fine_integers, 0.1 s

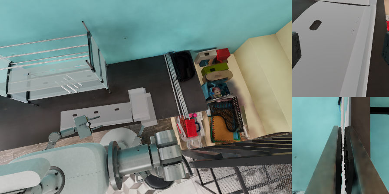R 166 -309 9, 84 -54 1, 1 -1 -100, 2. L 271 24 85, 20 -90 -39, -98 -22 0, 70. Camera 70 -319 1260, 27 -5 -96, -20 -98 0
16594,-30892,902,-8762,16070,-16245,156,27055,2416,8457,16931,-13548,11172,7027

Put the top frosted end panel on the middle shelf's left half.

16564,-30888,923,-8740,16070,-16228,0,27026,2589,8240,16956,-13564,11132,6991
